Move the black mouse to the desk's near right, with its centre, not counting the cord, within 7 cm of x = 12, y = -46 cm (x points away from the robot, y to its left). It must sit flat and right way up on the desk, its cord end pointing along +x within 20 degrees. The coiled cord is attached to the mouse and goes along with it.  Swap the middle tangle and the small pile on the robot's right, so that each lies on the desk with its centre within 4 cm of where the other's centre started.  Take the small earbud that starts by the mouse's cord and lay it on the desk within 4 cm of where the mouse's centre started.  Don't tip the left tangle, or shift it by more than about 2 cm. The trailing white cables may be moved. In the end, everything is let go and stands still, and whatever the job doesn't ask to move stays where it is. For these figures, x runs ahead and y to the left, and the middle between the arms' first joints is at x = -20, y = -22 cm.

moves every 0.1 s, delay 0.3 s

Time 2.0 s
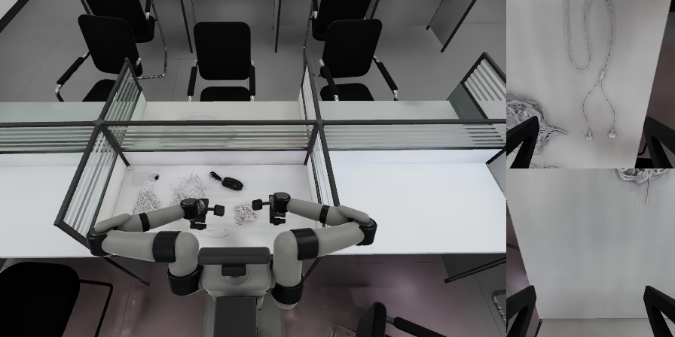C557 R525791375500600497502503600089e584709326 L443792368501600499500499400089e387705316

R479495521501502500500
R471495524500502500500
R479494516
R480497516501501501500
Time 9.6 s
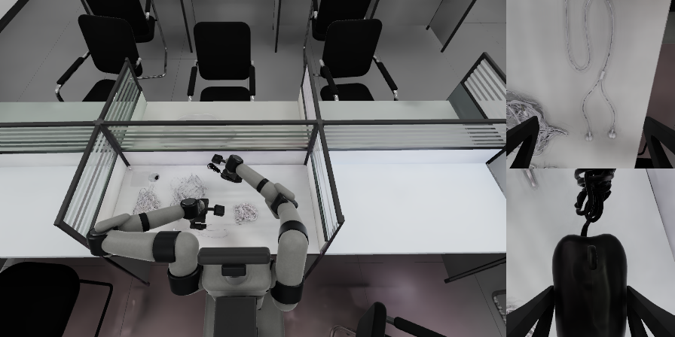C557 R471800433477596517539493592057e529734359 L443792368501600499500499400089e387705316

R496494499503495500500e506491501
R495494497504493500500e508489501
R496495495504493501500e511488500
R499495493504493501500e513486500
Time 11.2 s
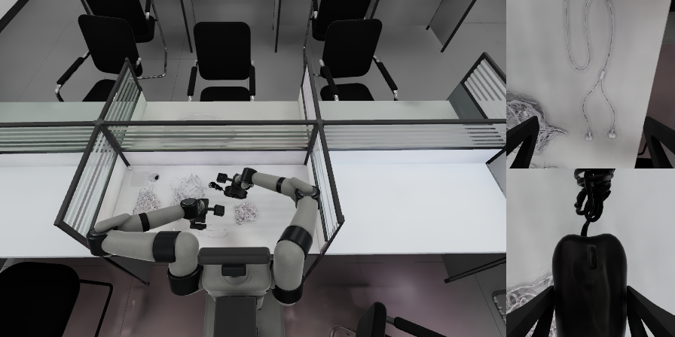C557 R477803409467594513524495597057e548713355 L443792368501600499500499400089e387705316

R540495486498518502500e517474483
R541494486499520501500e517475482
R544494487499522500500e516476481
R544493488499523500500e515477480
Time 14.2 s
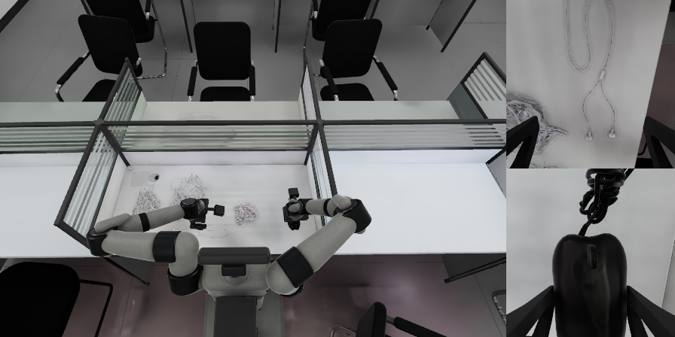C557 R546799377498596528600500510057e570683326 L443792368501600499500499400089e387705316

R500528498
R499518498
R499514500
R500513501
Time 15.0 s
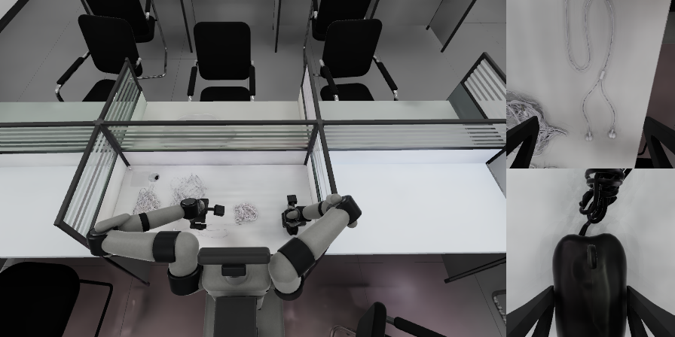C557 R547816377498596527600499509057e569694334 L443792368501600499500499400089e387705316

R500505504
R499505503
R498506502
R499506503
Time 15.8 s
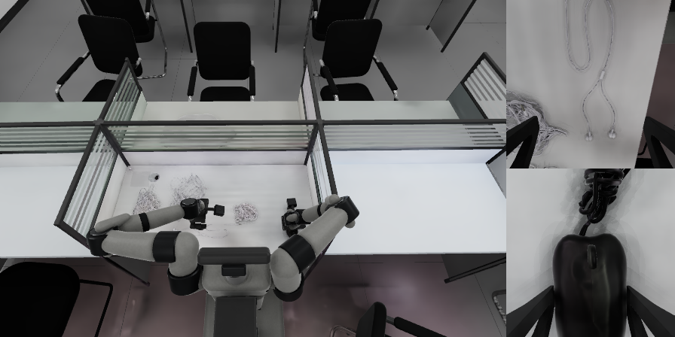C557 R547821376498596526600499509057e569698336 L443792368501600499500499400089e387705316

hold
hold
hold
hold
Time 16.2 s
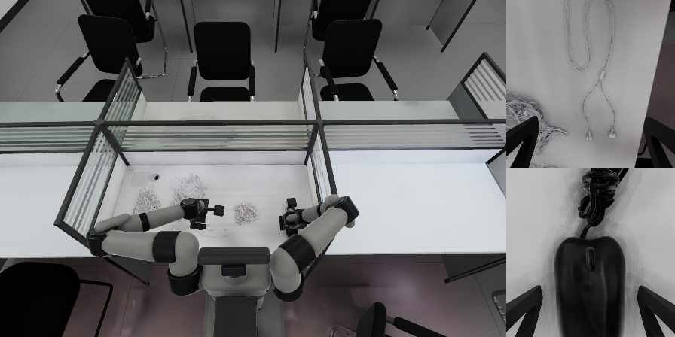C557 R547822376498596527600499509079e569699336 L443792368501600499500499400089e387705316

hold
hold
hold
hold
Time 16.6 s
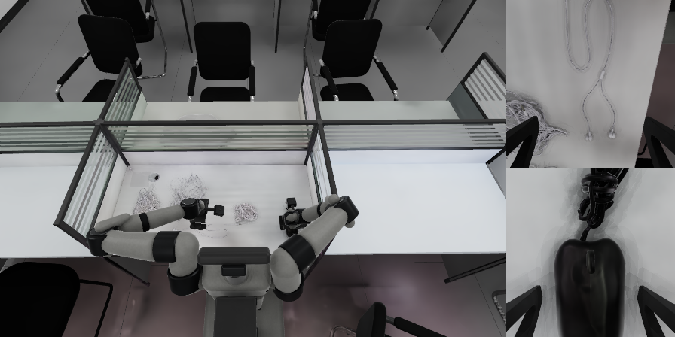C557 R547821377498596527600499509079e569698336 L443792368501600499500499400089e387705316

R499486500
R499471500
R500472502
R493478506499494499500
R480482504496487499500 Le504490502
R470485507496482499500e491494506 Le505488503
R468489512496480499500e490499510 L501497504
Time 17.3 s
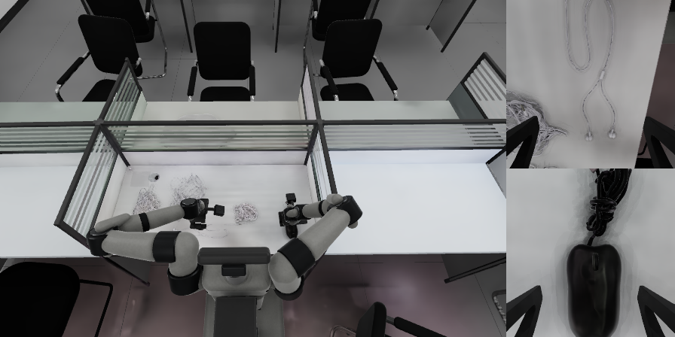C557 R546813378498596527599499512079e569692334 L443792368501600499500499400089e388704316

R470495508495481499505 L500498508
R473498506495481499505 L495504505499502500500
R472495508496480500500 L491506511500503500500
R470492511497480500500 L486507515500502501500e505492503
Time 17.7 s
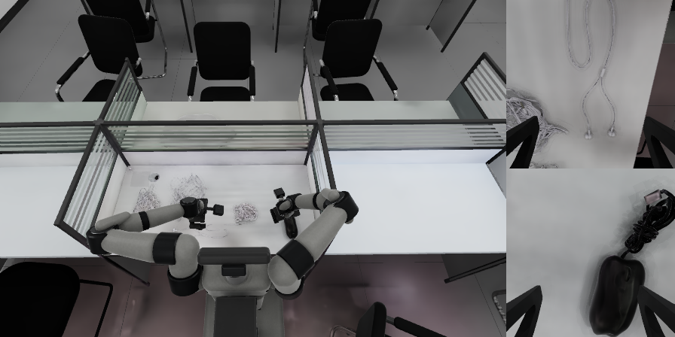C557 R534808381493598519593499536080e565690336 L442792369501600499501499400089e388702316

R470492512497480500500 L484508518500503500500e505492505
R471494509497480501500 L483506521500504500500
R471494510497481501505 L483506524500504500500
R471493509497481501505 L483507522500503501500
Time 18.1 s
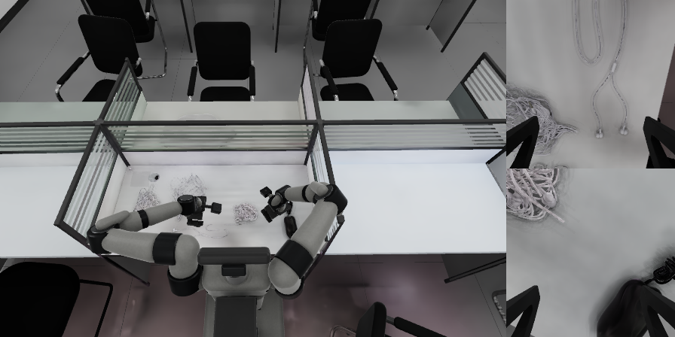C557 R523807383489599510579503561083e557689342 L438795373501600499496499400089e389702317

R472494510498480502500e486501508 L484508521500503500500
R474495509498480502500e488502507 L485510519499504500500
R479497508500481502500 L483510520499504500500
R482500504500481502500 L484510520499504500500
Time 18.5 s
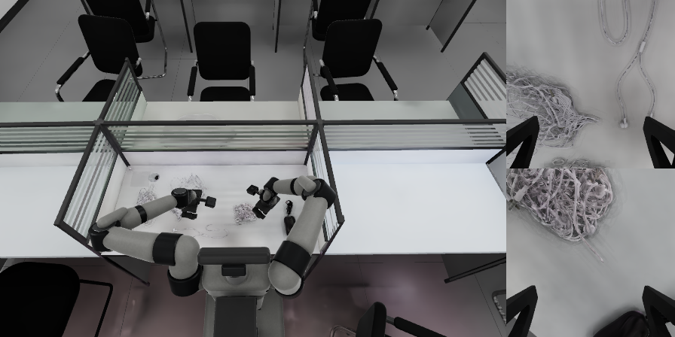C557 R511804387486599501559507580087e549689346 L431796383500600501490501400089e390702319

R485500506502481502500 L484510520499504500500
R490501507503481501500 L485509519499503499500
R496501503502488500500 L492506511
R497501502502490500500 L494505510500502499500
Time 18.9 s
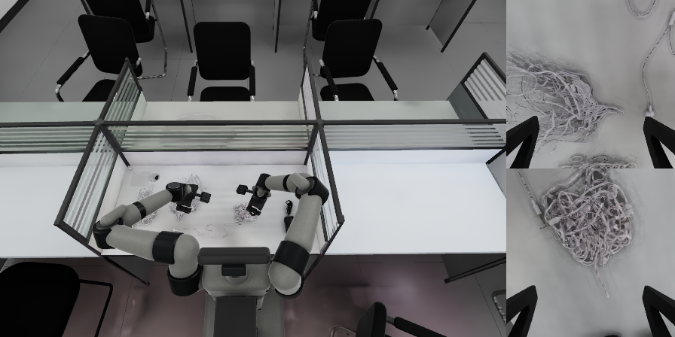C557 R502803390483598496534509593087e545689348 L424800392499600500484500401089e390705321

R496501503502488501500 L494506511499503499500
R496501503502488501500 L491505513500502500500
R498500502502493500500 L495503506
R498500502502493500500 L498503504
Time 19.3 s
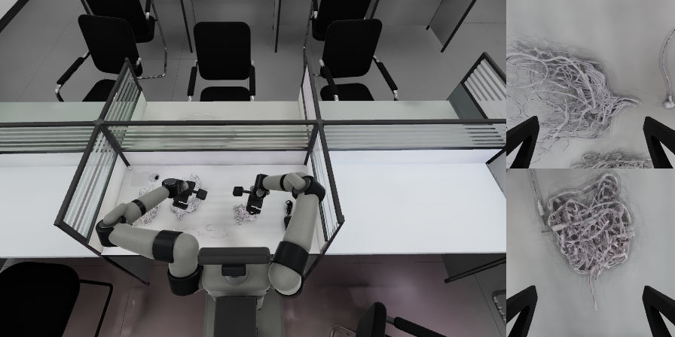C557 R499804391482598496516507599087e542689348 L420802398500600500480500402089e391708324

R497501503502490500500e504503501 L497503506499501499500
R498501502501490500500e504504501 L496503507
R496501500501493501500 L498502505500501499500
R498501500501495501500 L500501503
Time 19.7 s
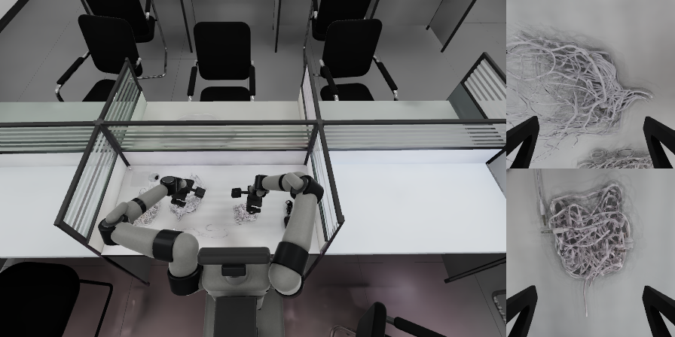C557 R498804393483599497502504600087e541689349 L417803401499600500478500402089e391709326

R497501501501493501500 L499501503
R497502500501491501500 L498501504
R498502501501490500500 L499501504500501499500
R497502500501491500500 L499501503
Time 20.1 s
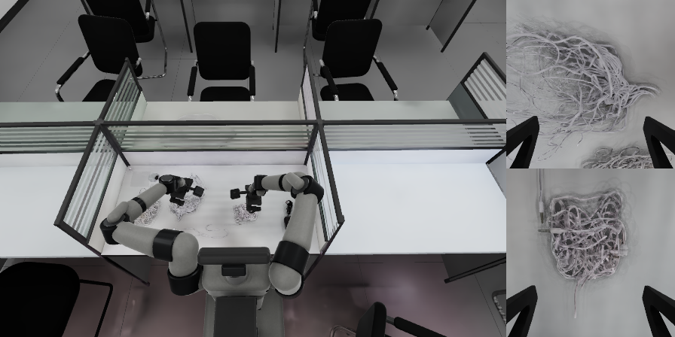C557 R497804394483598497492501600087e541690349 L416804403499600500477500403089e392711327

R498501500501495500500
Re504503500
R502501499e505503500
R501501499
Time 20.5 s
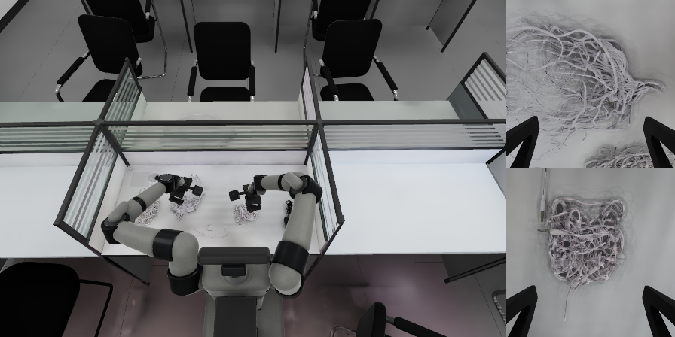C557 R495804395483598497480499598087e541690349 L415805404499600501476500403089e392711327

R500501498
R500501498 L502498501
L501498502
hold
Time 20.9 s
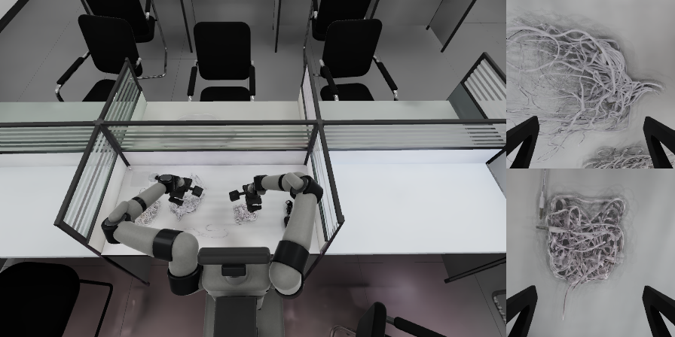C557 R496805395483599497479499598087e541690349 L414805404499600499476499403089e392711327

hold
hold
hold
hold
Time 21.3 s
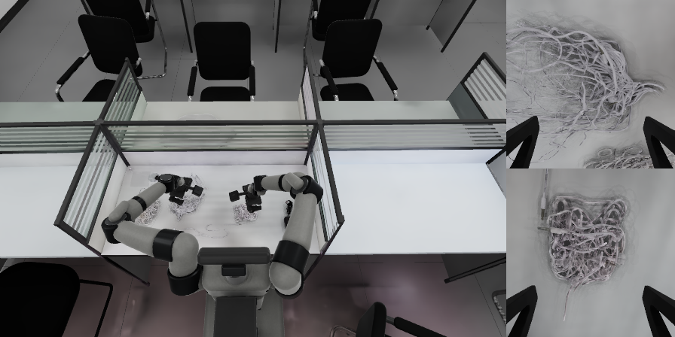C557 R496805394483599497479499598087e541691349 L415805404499600500476500403089e392711328

R499509497 L500508500
R498518494 L501517499
R497526494 L502524498
R495528495 L502529496
R498525497 L501527496
R498522498 L501523497
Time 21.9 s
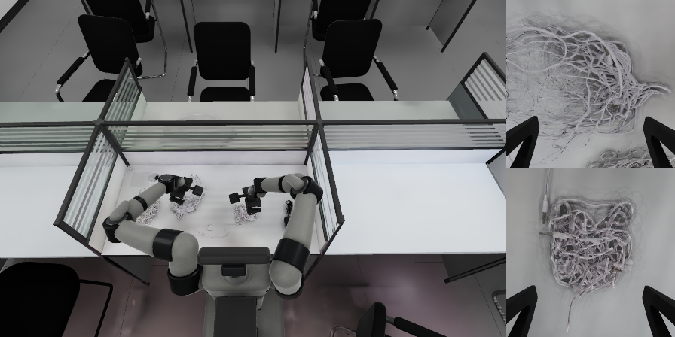C557 R495809393482598497480500598087e542693350 L415807405500600501477501403089e393712329

R498517501 L500518499
R499514501 L500516499
R500512501e502512502 L500513500
R500510502e503512502 L501511500
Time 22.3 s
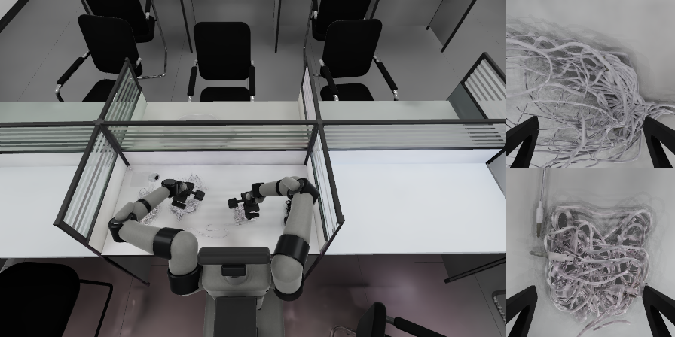C557 R493818391482598496480500598087e540701353 L415817404500600500477500403089e394718330

R498508501 L500508500
R500505503 L500507500
R501503503500500500494 L499504500500500500494
R501501503500500500494 L500502500500500500494
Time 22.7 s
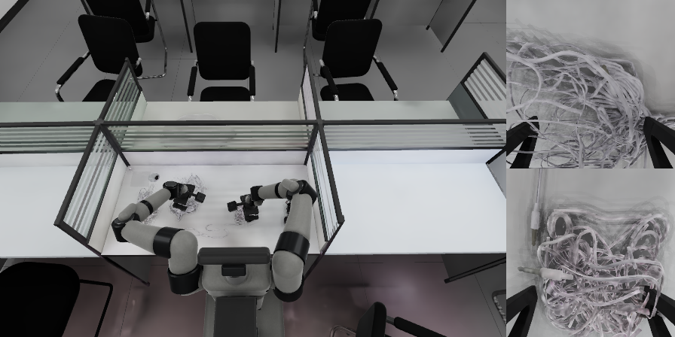C557 R493823390483598496479500598087e540705354 L415821404500600500476500403089e395720331

R500499503501500500489 L500501500500500500489
R499499502501500500489 L499501500500500501489
R499499502500500500489 L499501500500500501489
R500499503500500500489 L499501500500500500489
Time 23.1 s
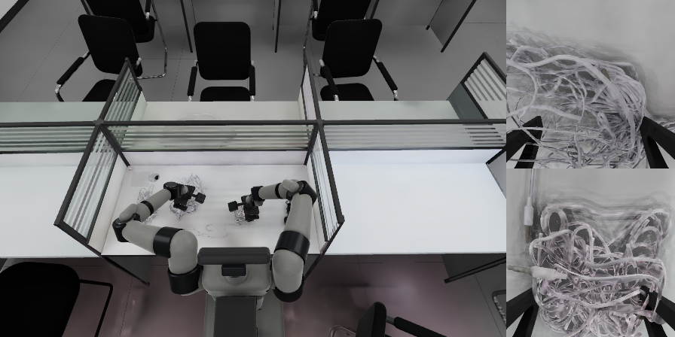C557 R493824391483599496479500598080e540706354 L415823404500600500476500403081e395721332

R499499502501500501494 L500501500500500500489
R499500501500500500494 L499501499500500500489
R499500500500499500494 L499501499500500500489
R500500500500500500504 L499501499500500500494
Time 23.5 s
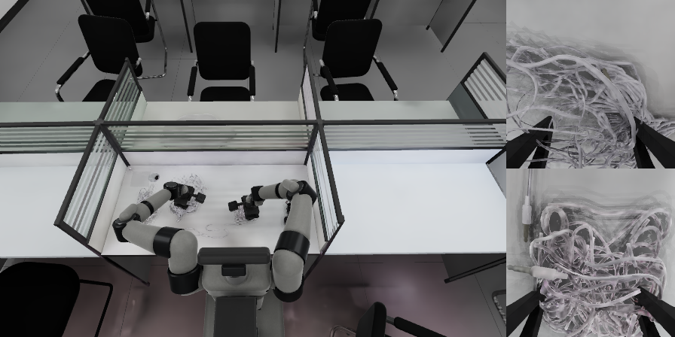C557 R494824391483599496480500598073e540706354 L415823404500600500476500403064e395721332

L499501500500500500494
R499491500 L499486500500500500494
R499483500 L499471500500500500505
R499471500 L499453501
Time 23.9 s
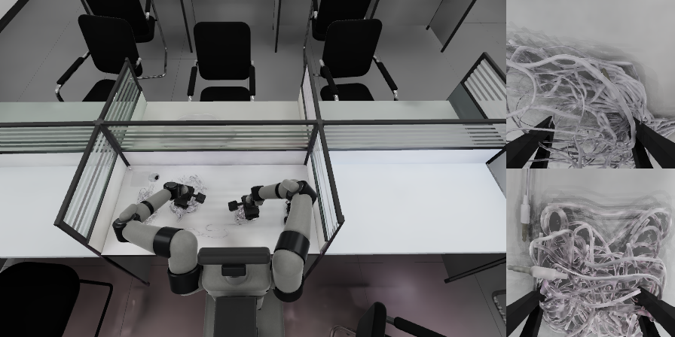C557 R494824391483599497479500598073e540706354 L415823404500600500476500403063e395721332

R503466502 L496443505
R503477503 L495461505
R502491503 L496485503
R502500498 L499500497
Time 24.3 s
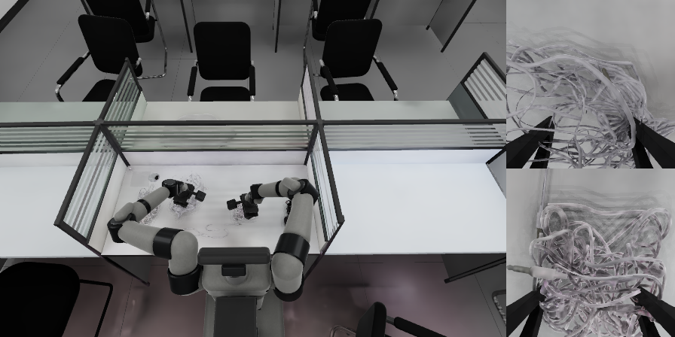C557 R492817391483598496478500598073e541701353 L417812403501600499475499403063e394716330

R502502497 L499502496
R502501497 L498500498
R501501498 L498499499
hold
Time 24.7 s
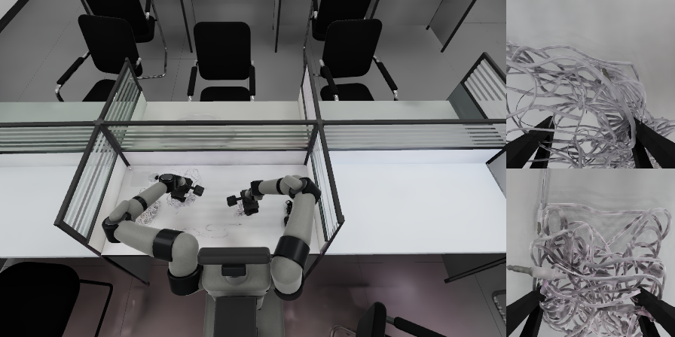C557 R493812392483599498478499598073e541697352 L416805405500600501475501403063e393711328

hold
hold
hold
R487500501 L487498500
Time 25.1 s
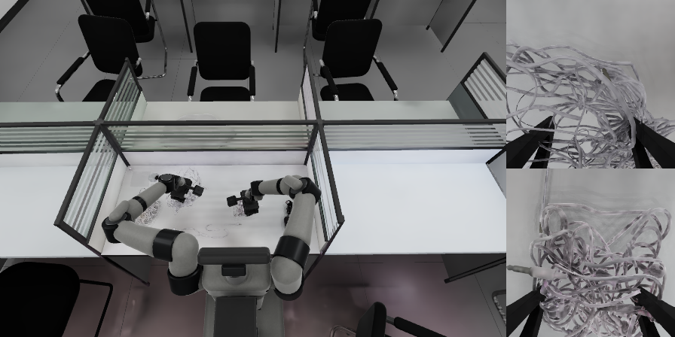C557 R493812392483599497479499598073e541697352 L416805405500600501476501403063e392711328

R472500503 L474497500
R459499504 L465495501
R456498505 L462495501
R462500505 L466496500
R476501503 L479498499
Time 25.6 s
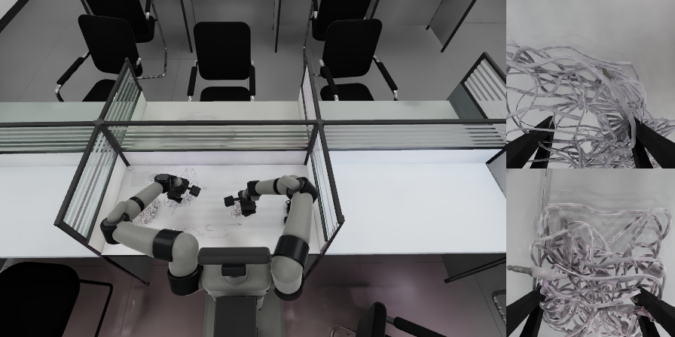C557 R487813392484599497480500598072e538699353 L410804404500600500475500403063e392710327

R474500503 L484499500
R468500504 L486498501
R461499506 L483498501
R470499501 L489498500
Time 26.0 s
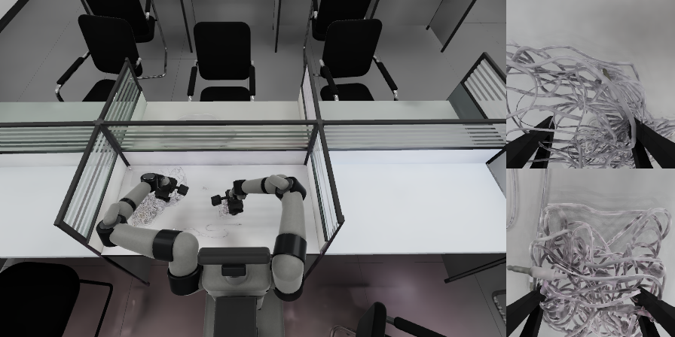C557 R474813393484599496479500598072e530702355 L398803404500600500477500403062e390709324

R473501502 L495500500
R471503506
R462502506
R467515500
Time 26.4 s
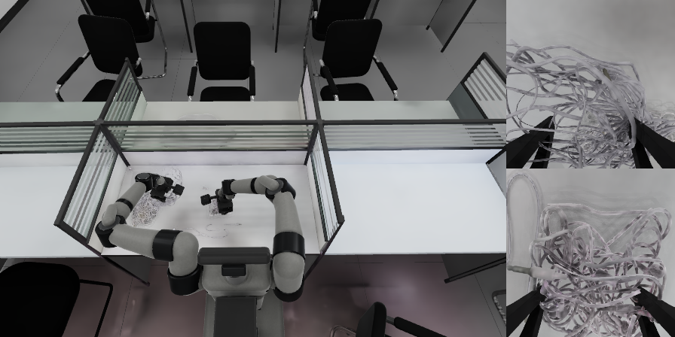C557 R462813394483598496479500598072e521706356 L394802404500600500477500403062e390709324

R482529499
R495527499
R500519500
R498507502501499501518
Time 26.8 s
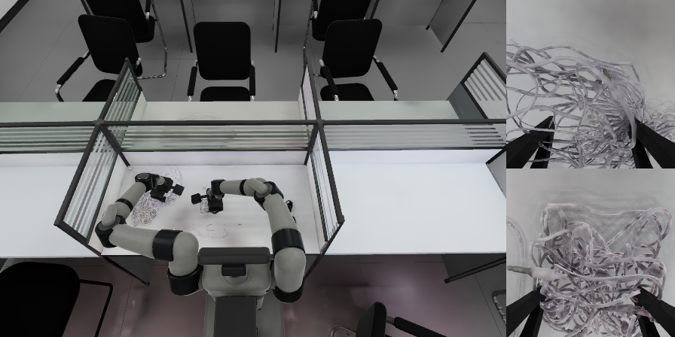C557 R450816396483598496480500598072e513712356 L393802404500600500476500403062e390709324

R496501501501498501518
R497499501501499501512
R498499502
R499499502
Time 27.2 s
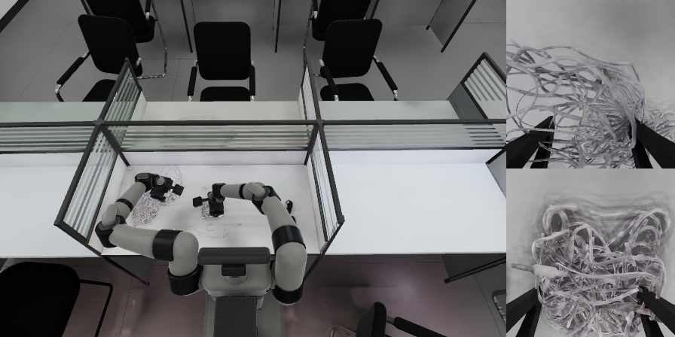C557 R451823396483598496481501598083e511718356 L393802404500600500476500403062e390709324

R499499502
hold
hold
hold
R500486501
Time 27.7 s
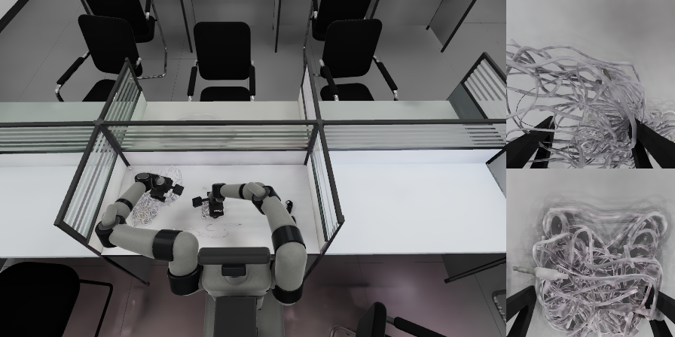C557 R451823395482598496480501598089e511717356 L393802404500600500476500403062e390709324

R500472501
R507464501e506466499
R515463501501501498500e511464498
R517469501
R525481498 L507500498
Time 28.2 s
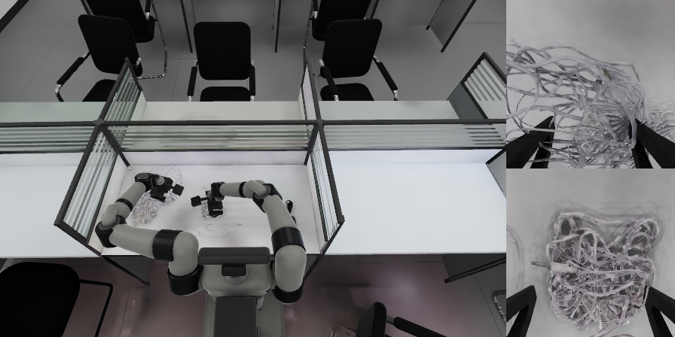C557 R450817395482598496478500598089e513713356 L393802404500600500476500403062e390709324

R533489495500502498500 L514500496
R537492494 L519500496
R539493494501501498500 L525499495
R537493493501501498500 L531497495
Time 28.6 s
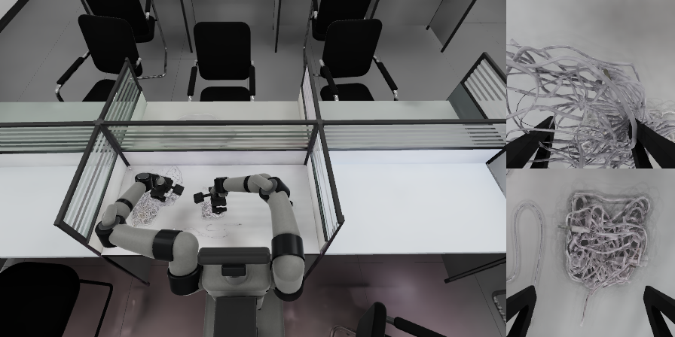C557 R457807393484599496478500598089e518701355 L394803403500600500476500403062e390709324

R536492493 L538497494
R535492493500501498500 L537498493
R536492493 L537498494
R535492493500502498500 L539498494
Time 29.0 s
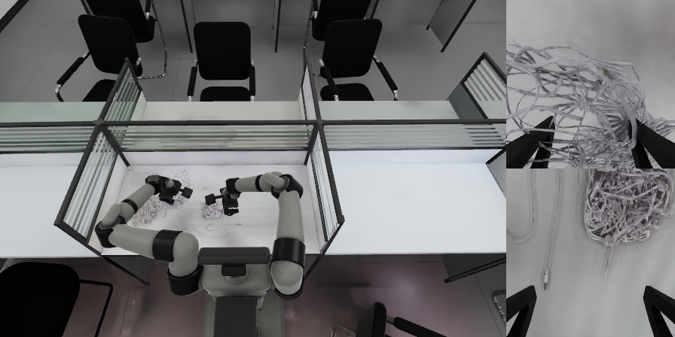C557 R471804390486599497478500598089e528695353 L405804400499600499476499403062e390708323

R523495497e508488492 L527498497
R522495497 L526498497
R526493493501500499500 L530498495
R534492491 L539499492
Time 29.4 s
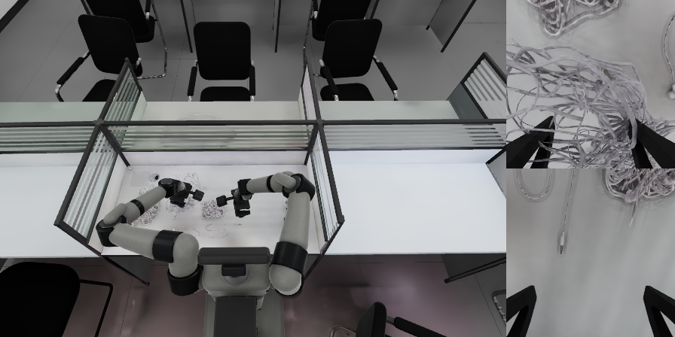C557 R485802387489599497480500598089e536689350 L418804397499600499476499403062e391708324

R525495497 L531499496
R522494497501501499500 L527498497
R527494493 L530498495
R535493491500500498500 L538499491
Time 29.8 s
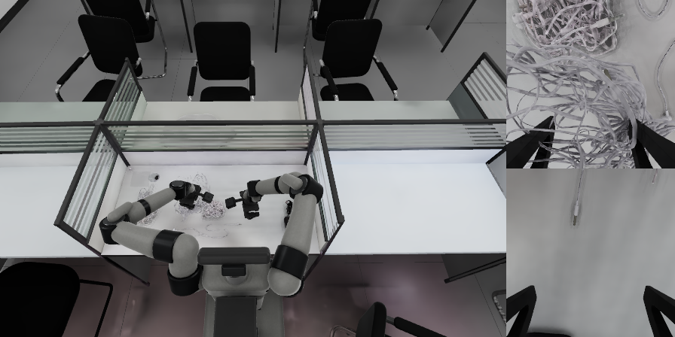C557 R496800385490600498480500598089e540684346 L430804395499600499476499403062e392709326

R526495497 L531499494
R520494496501501499500e520498490 L527499495
R525494491500500499500e525497486 L530498495
R536494491 L538499492
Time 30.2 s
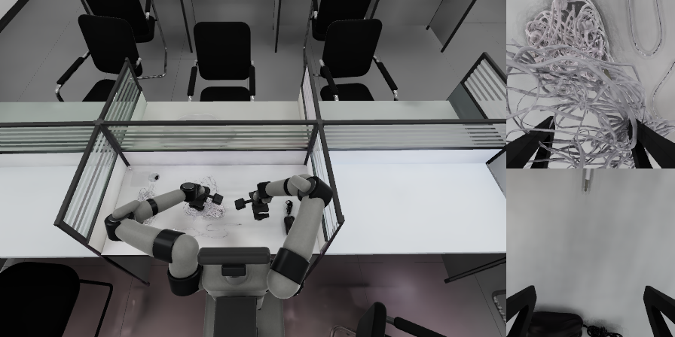C557 R507799383492600499481500598089e546680342 L441804392499600499476499403062e395710330

R526497494 L532498494
R522495494500501498500 L527498494
R525493491 L529499493
R533492490500500498500e525497478 L538500491
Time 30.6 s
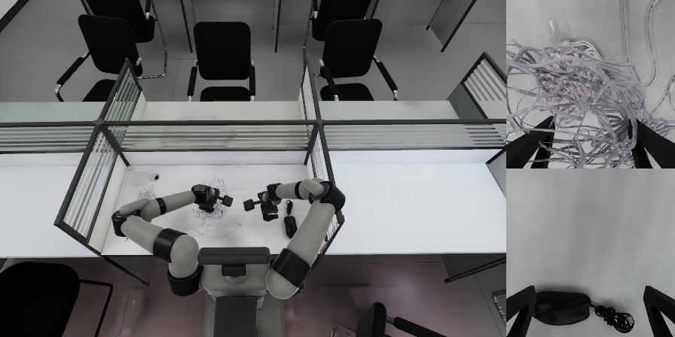C557 R517797380494600499481499598089e554678337 L452804390500600499476499403062e398713334

R526496494e524503484 L531498494
R522496494 L527499493
R525495491499501499500 L529501492
R534493490 L539501489
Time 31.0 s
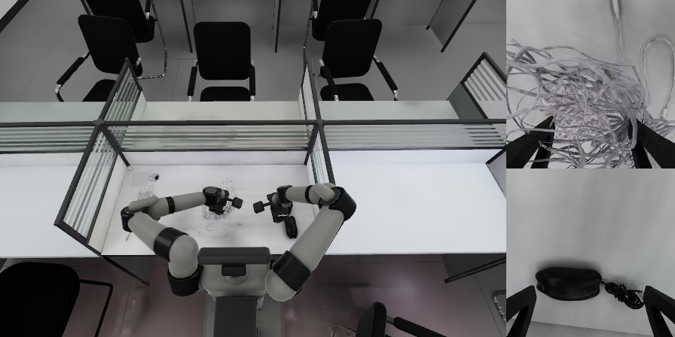C557 R528794378497600501480499598089e559676330 L463804388500600500476499403062e403716339

R523495494e518502482 L529500493
R520495495500501499500e520504481 L525501493
R525495492500501499500 L528503491
R533495489 L538503489
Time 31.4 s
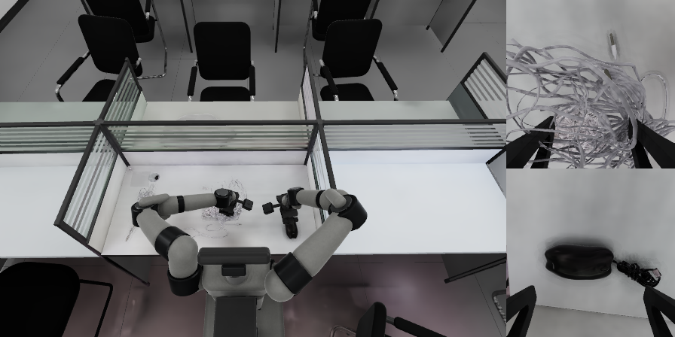C557 R538793375498600500481500598089e565675324 L475804386500600500476500403062e409719344

R522497492 L528501491
R507497500e511506490 L519513494
Re512509494 L512524496
R501500498 L514527493
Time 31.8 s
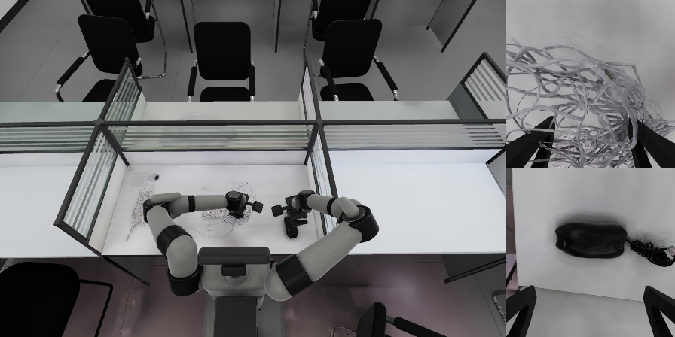C557 R548791372499600500482500598089e571676316 L486804383500600500476500403062e416723348

R503503494 L512521494
R501501497 L506517499
L500516500
Re509507496 L500513498
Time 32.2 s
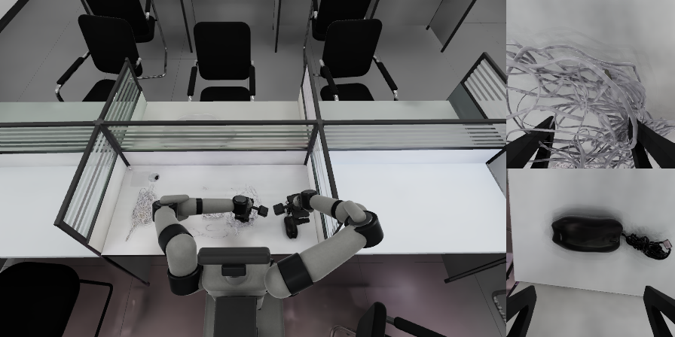C557 R549790373499600501481499598089e574678314 L491812382500600499476499403062e421729350

Re509508495 L503510497
R501501498 L503508499
R501502498 L502505499
L502504499
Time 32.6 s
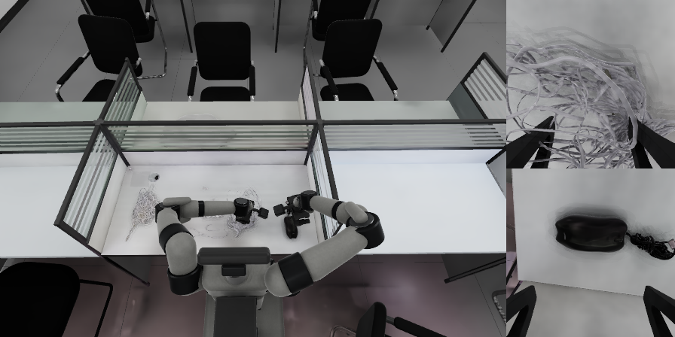C557 R548790373499600501481499598089e575679313 L491818382499600500477500403062e422733350

L502505499
L502506499
R500498501e506505497 L502506498
Re506505497 L502505498
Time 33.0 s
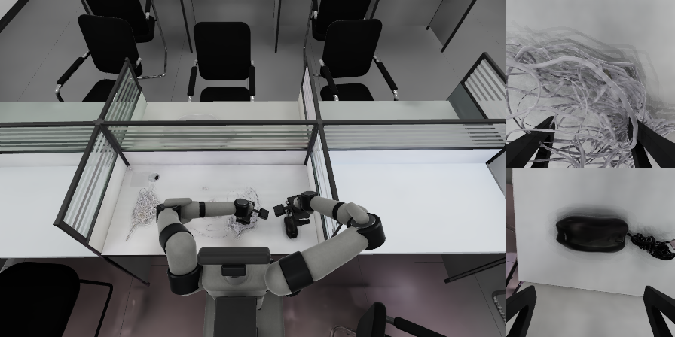C557 R549791372499600500482500598089e576679313 L491820382500600500477500403062e423734350

L502503498500501500529
L502502499500501500529
L502501499500501500519
hold
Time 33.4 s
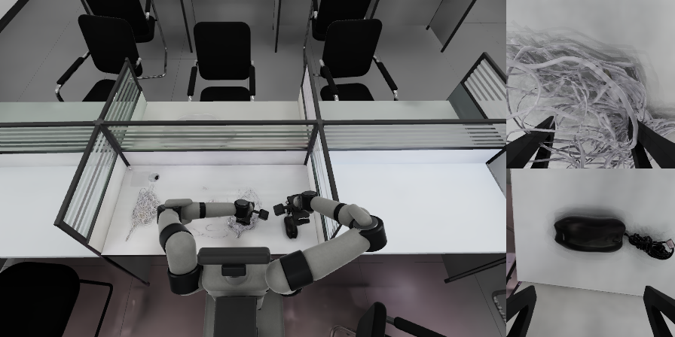C557 R548790373499600501482499598089e577680312 L491821382499600500477500403066e423735349

hold
hold
hold
hold
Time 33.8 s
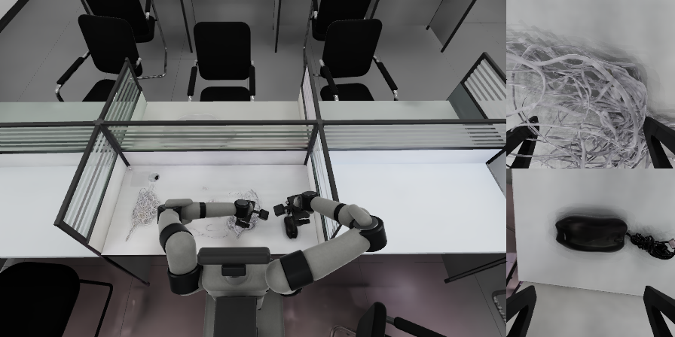C557 R549790372499600500482500598089e577681312 L491822382500600500477500403089e423735349

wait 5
L500484500
L500468500
L488459510500499500496
L474461522
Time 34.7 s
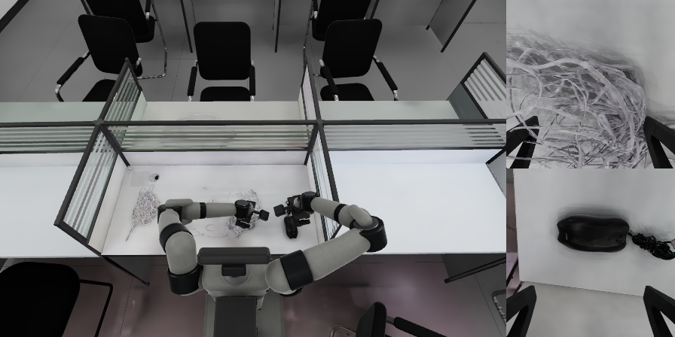C557 R549791372499600500482500598089e578681312 L492821381500600500476499403089e423734349

L464477527501498502489
L465490524500499501492
L468495522
L475498515
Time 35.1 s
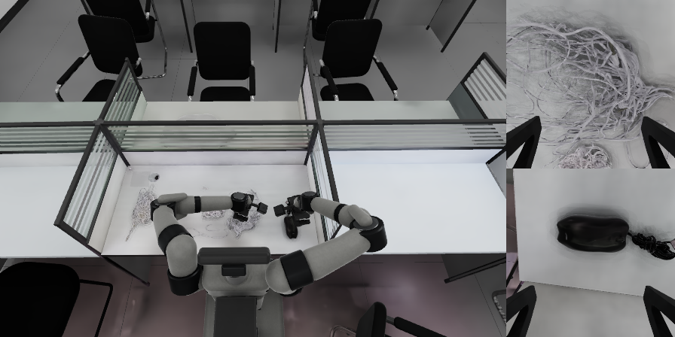C557 R549791372499600500482500598089e578681312 L488808386500600501475501403083e419726350

L475498516500498501494
L474497519499499500494
L469495525500498500495
L473497518500497501500
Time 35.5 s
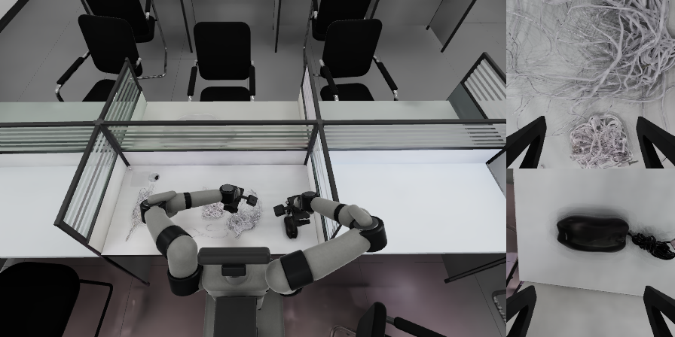C557 R549791372499600500482500598089e578681312 L477806393500600501475500403076e413721347

L476500515499499501494
L474501519499500500494
L469500525500499500494
L475500516
